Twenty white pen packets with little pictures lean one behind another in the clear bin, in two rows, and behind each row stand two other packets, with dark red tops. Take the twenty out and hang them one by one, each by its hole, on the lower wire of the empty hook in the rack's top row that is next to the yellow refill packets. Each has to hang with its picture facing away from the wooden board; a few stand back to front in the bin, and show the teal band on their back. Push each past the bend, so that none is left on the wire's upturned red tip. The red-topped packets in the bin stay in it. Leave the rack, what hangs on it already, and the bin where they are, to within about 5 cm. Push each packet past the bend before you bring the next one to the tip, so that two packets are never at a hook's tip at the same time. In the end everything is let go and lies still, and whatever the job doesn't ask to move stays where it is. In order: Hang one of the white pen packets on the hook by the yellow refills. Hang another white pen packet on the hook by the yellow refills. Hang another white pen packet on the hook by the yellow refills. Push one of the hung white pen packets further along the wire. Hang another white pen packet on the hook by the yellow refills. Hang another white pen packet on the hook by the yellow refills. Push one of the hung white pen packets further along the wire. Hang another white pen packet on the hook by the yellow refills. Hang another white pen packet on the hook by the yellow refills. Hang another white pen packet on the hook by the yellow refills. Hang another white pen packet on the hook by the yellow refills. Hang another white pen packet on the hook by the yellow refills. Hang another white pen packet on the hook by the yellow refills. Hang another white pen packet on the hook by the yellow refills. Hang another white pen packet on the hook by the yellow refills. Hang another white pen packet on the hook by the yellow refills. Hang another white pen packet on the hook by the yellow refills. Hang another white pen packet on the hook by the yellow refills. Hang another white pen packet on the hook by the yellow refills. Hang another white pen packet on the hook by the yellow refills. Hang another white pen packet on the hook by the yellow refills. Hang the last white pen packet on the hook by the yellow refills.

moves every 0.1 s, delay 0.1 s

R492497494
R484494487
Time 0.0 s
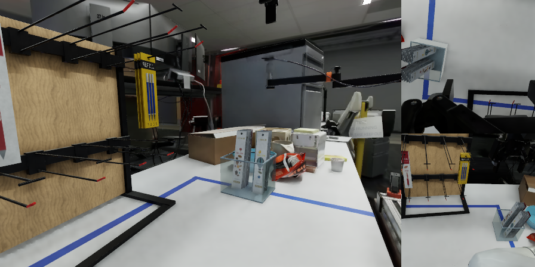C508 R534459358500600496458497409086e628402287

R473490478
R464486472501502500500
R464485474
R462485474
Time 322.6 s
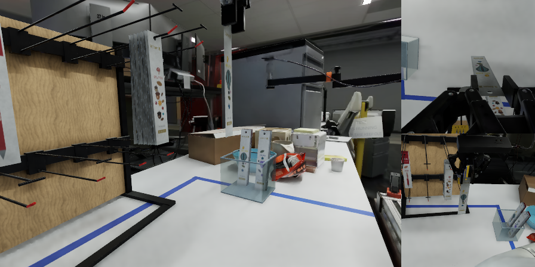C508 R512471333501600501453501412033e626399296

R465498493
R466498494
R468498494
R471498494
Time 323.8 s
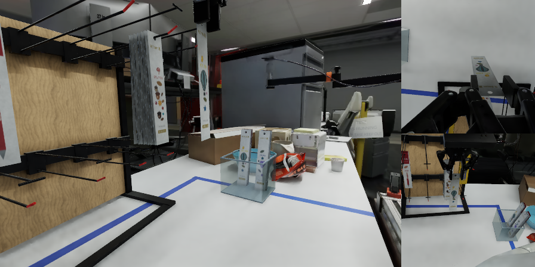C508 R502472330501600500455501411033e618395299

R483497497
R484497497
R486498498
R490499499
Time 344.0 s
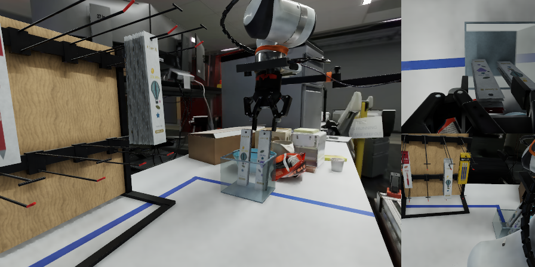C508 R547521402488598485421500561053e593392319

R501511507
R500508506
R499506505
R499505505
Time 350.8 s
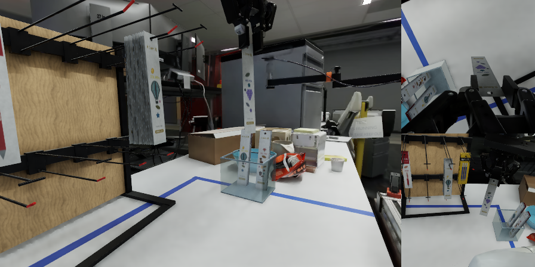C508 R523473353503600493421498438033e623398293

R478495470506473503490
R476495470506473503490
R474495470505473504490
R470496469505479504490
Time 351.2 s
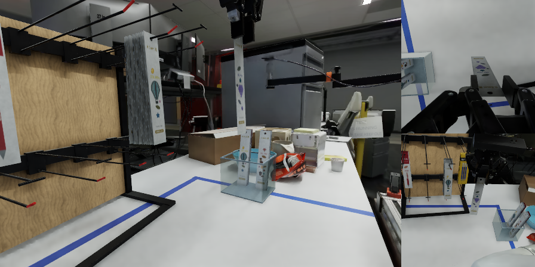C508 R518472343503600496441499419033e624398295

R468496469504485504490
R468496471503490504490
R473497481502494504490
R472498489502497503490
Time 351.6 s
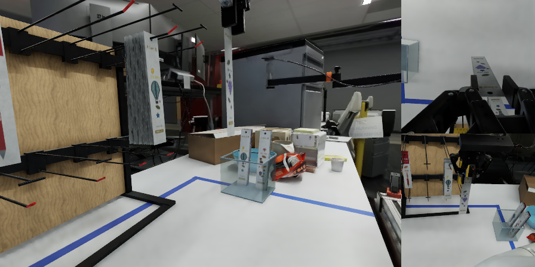C508 R512471333502600499453500412033e624398297

R471499494502499503490
R469499495
R470500495
R472499495
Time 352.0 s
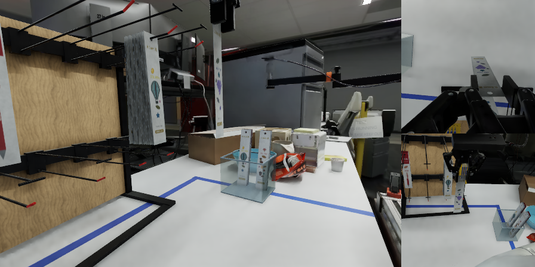C508 R507472331502600499455500411033e622397298

R474499495501502502490
R476498496501502502490
R476498496501502502490
R477499496502502503490
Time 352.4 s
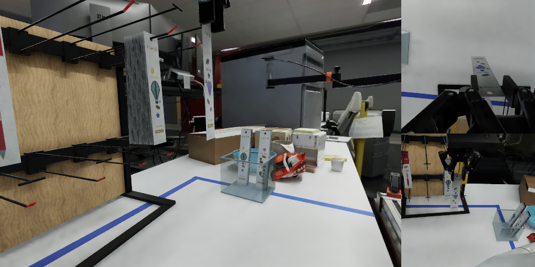C508 R504472330502600499455500411033e618395299

R478499496502502503490
R482499497502502503490
R484498498501502502490
R486498499501503503490
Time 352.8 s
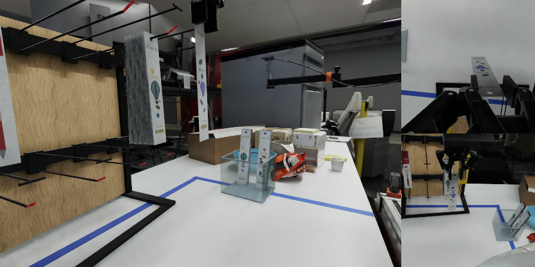C508 R502472329502600499455500410033e616395299

R487498499501503503490
R488498499502502503490
R488498499502502503490
R490498499
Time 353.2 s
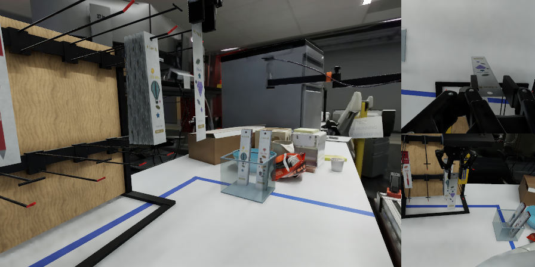C508 R500472329501600499455499411033e616395300

R493499500
R496500501
R499500502
R500500502
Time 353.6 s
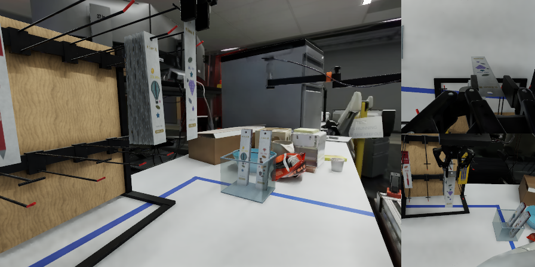C508 R498472328499600499453499412033e615394300

R501500502
R501500502
R501500502
R501500502
hold
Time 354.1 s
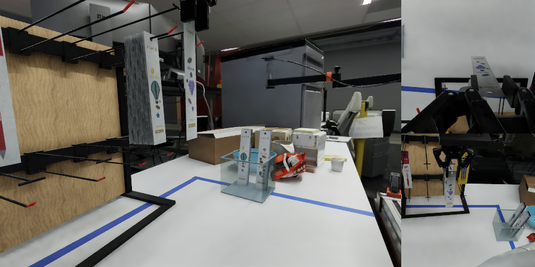C508 R498472329499600500454500411033e615394300

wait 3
R498500501
R495500503
R492500505
R489500506
R491500505
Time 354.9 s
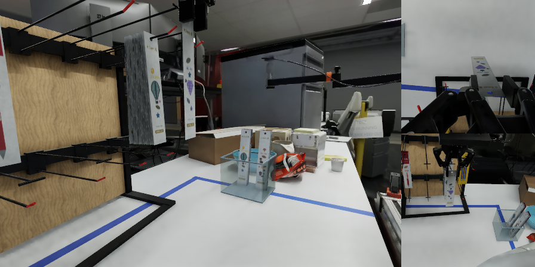C508 R497472330499600501454500411033e614394300

R491500506
R491500506
R492500506
R492500507
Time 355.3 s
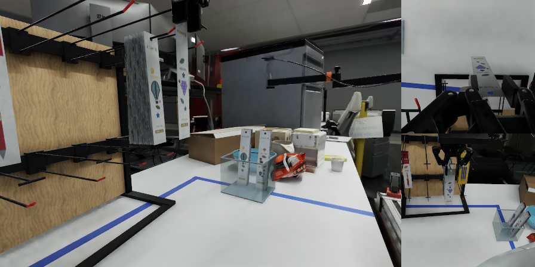C508 R494472330499600501454500411033e612393301

R492500507
R494500507
R495500507
R496500506
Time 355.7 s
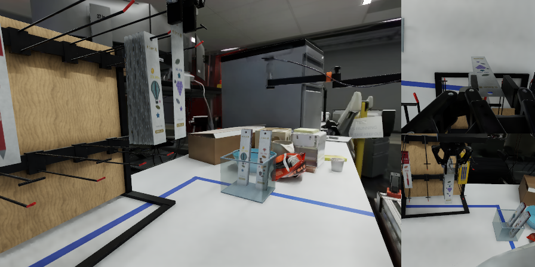C508 R493472331500600501454501411033e610393302

R497500505
R497500505
R497500505
R497500505
R497500505
R497500505
R497500505
R501500503
R505500501
R508500499
R509500499
R511500498
R514500496
R517500495
R519500494
R521501493
R520501493
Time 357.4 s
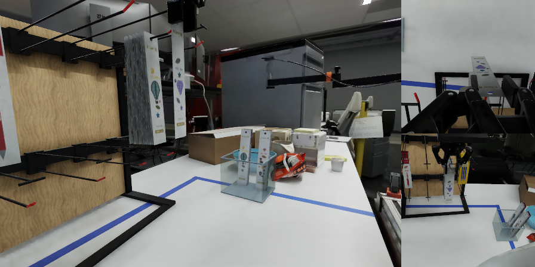C508 R494471331499600501454501411033e611393301

R518502493
R516502494
R515502494
R514503494
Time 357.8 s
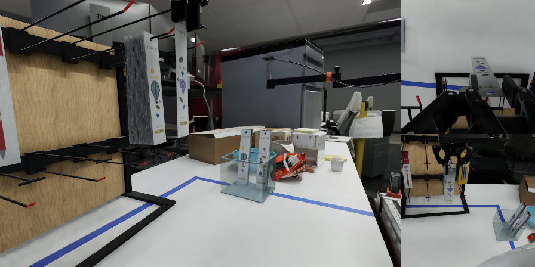C508 R495471331499600501454501411033e612394301

R514503494
R513502494
R510500495
R506499496
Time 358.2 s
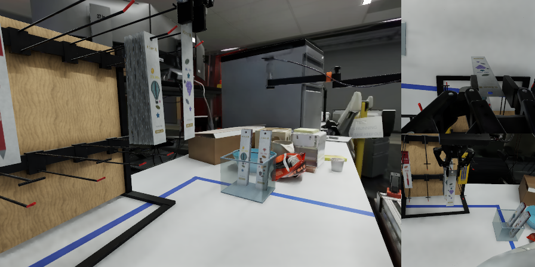C508 R498472330500600501454501411033e614394300

R502499496
R499500498
R498501499
R497501500
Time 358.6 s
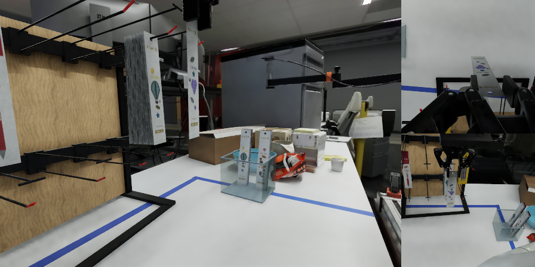C508 R499471329499600501453500412033e616395300

R497501500
R497501500
R497501500
R497501500
R497500500
R497499500
R497499500
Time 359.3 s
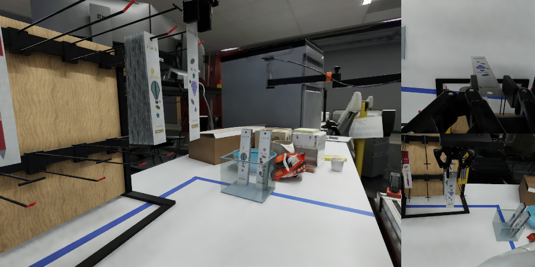C508 R499472329500600500453500412033e616395300

R497498500
R497498500
R498498500
R498499500
hold
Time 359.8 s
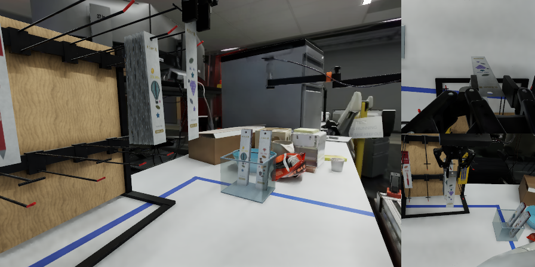C508 R498472329500600500453500411033e615394300

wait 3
R497500502
R494500504
R491500505
R489500507
R491500506
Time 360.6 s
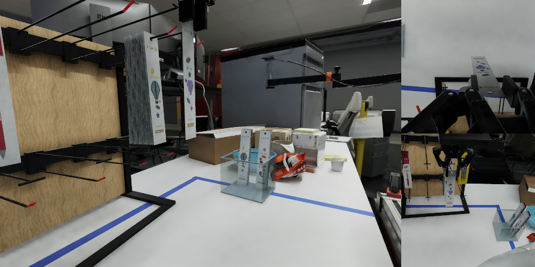C508 R497472329500600500454500411033e613394301

R491500507
R491500508
R492500508
R492501509
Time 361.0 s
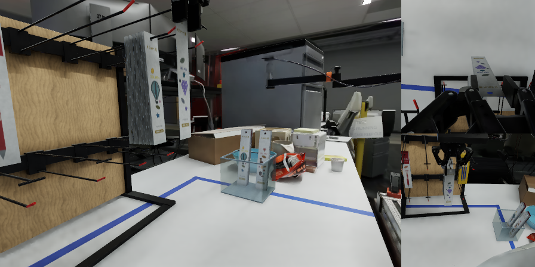C508 R495472330500600500454500411033e611393301

R491501510
R493501510
R495500510
R495500510
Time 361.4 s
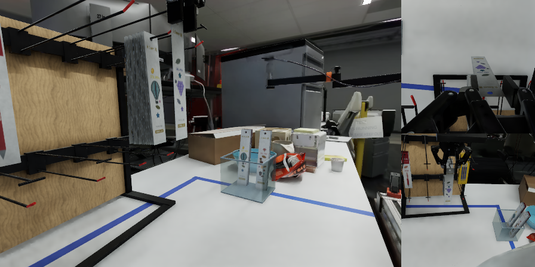C508 R493472330501600500454500411033e610393302

R495500510
R495500510
R495500510
R495500510
R495500510
R495500510
R495500510
R500500507
R504500505
R507500503
R507500503
R510500502
R513500501
R515500499
R518500498
R519501497
R518502497
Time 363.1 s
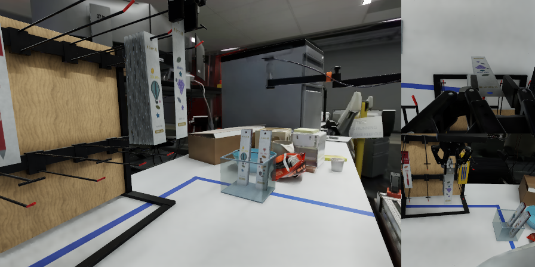C508 R494471330500600500454500411033e611393301

R516502498
R515503498
R513503498
R512502498
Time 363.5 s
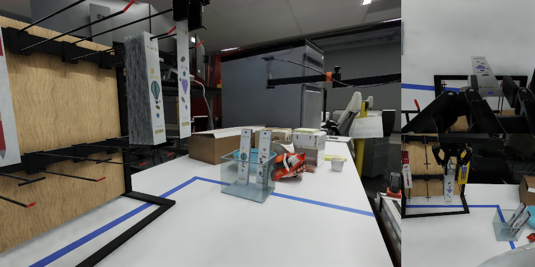C508 R496471329500600500454500411033e613394301

R508501499
R505500500
hold
hold
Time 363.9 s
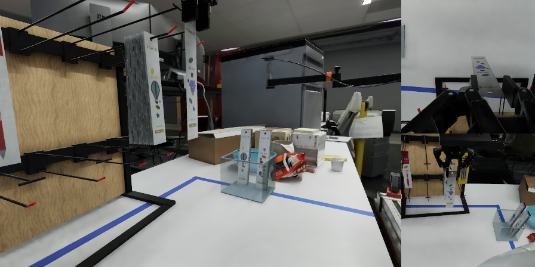C508 R499472329499600500454500411033e615394300

hold
R498500501
R498500501
R498500501
R498500501
R498500501
R498500501
R498500501
R498499501
R498499501
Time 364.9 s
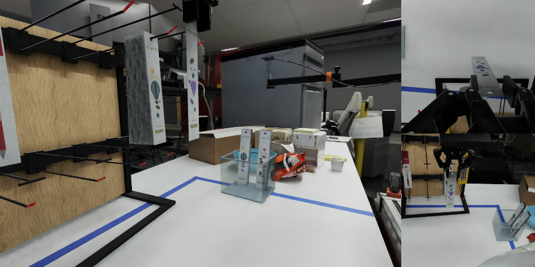C508 R499472329500600500454500411033e616395300

R498498501
R498498501
R499498501
hold
hold
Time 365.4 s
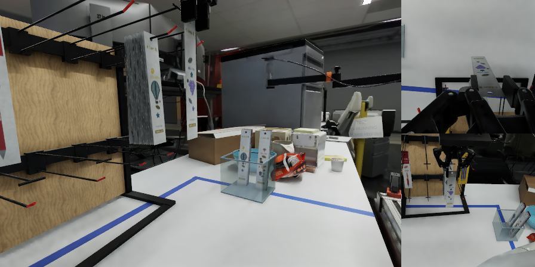C508 R498472329499600500454500411033e615394300

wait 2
R498500501
R495500503
R492500505
R490501506
R491501505
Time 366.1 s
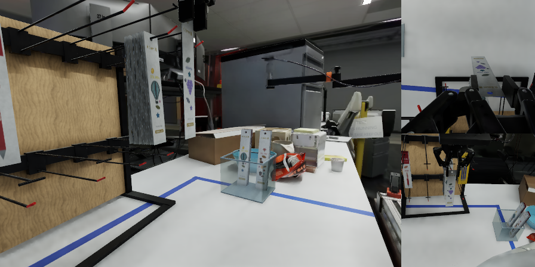C508 R497471330500600500453500412033e614394301

R491501505
R491500505
R492500505
R491500505
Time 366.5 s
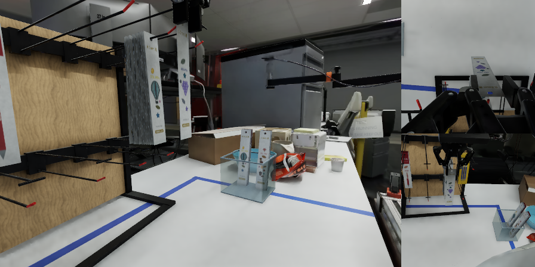C508 R495472331500600499453500412033e611393301

R490500505
R492500505
R493500504
R495501504
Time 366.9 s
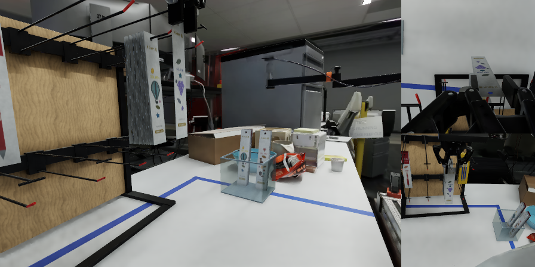C508 R493472332500600499453499412033e609393302

R496501503
R497500503
R497500502
R497500502
R497500502
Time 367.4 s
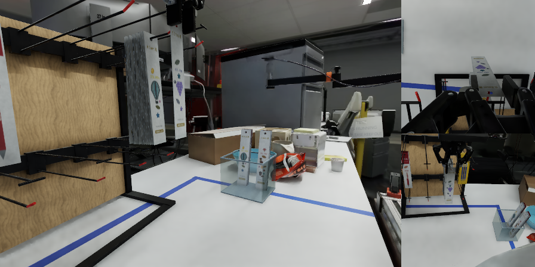C508 R493472332501600499453500412033e609393302

R497500501
R497500501
R498500500
hold
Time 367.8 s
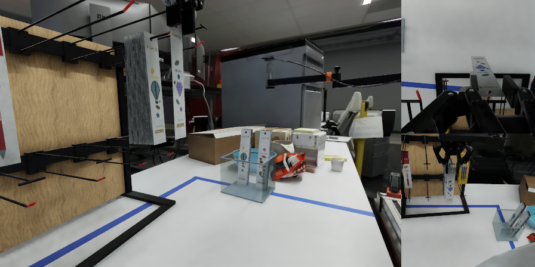C508 R493472332500600500454500411033e608393302

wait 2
R493503503
R487507506
R479507511
R474506514
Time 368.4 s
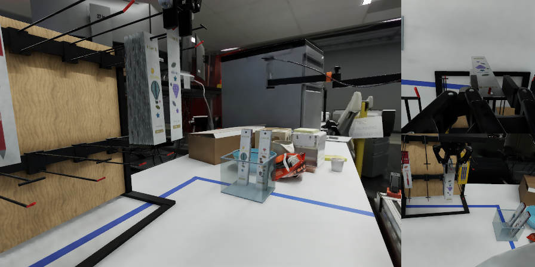C508 R490473333499600501454500411033e606392303

R473503515
R474502515
R483502511498500497490
R491502506498500497490
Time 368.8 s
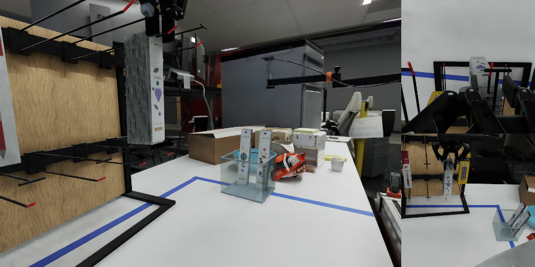C508 R483474337497600501454500411033e601391305

R497501503499500497490
R502501501499501497490
R504501500499501497520
R505501499499501497520
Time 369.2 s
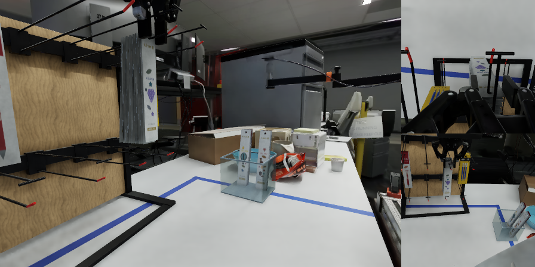C508 R480474338497600501454500411033e597391306

R505501499499501497520
R505501499499501497514
R504501499499501498505
R503501499
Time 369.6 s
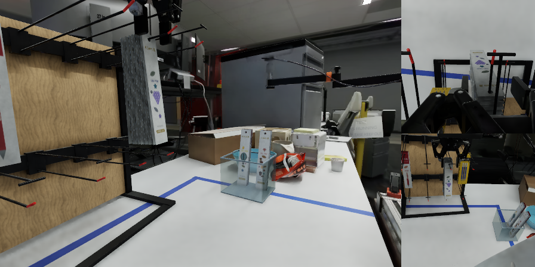C508 R481474338499600501454500411053e597391306

R511500493
R520499488
R532498482
R542497476
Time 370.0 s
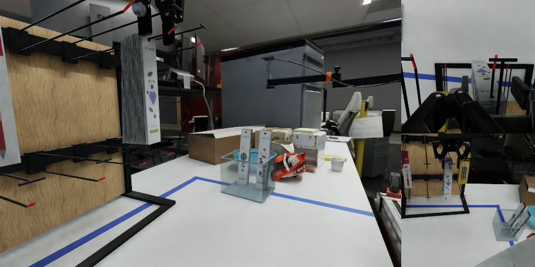C508 R484474338501600500454501411053e599391305

R544498474
R549499474500505502500
R553502475499509502500
R550504478498511502500
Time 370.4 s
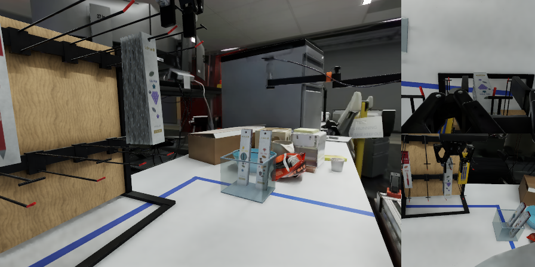C508 R495472333503600501451502413053e609393302

R551508486498515502500
R552511494498518502500
R547512498498518502500
R544514507498519502500
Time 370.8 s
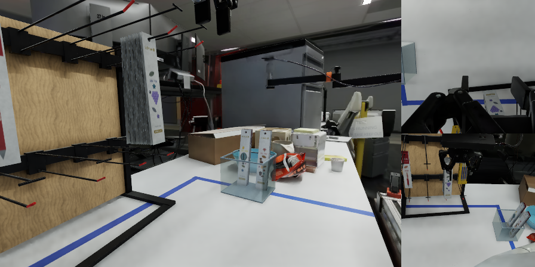C508 R508474332505600500439503421053e620396297

R542516514497521502500
R537516515497519502500
R535518519497519502500
R534519522498520502500
